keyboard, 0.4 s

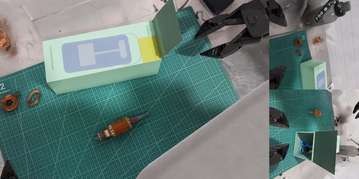R 164 726 292, -83 50 -24, -27 -1 96, 39. L -299 642 14, -6 59 81, 100 1 7, 92. Camera 826, 0 97 24, 100 0 0

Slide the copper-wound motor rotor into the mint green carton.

R> a27 f6 s33 q2
